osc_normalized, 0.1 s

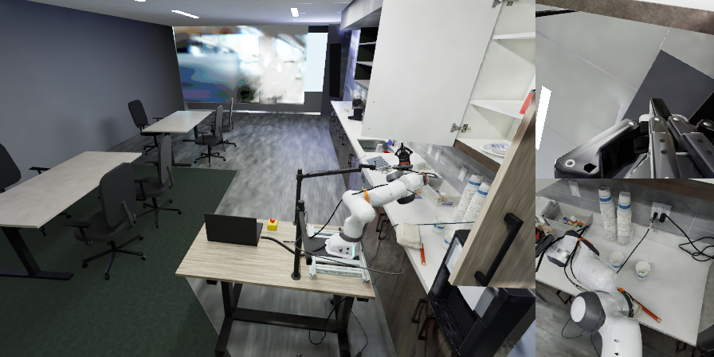R 404 651 555, -28 25 93, 87 -34 35, 0. Camera -340 -1300 1191, -13 88 -46, 99 15 0

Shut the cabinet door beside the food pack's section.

[-0.006, -0.019, 0.105, 0.007, 0.002, -0.002, 1.00]
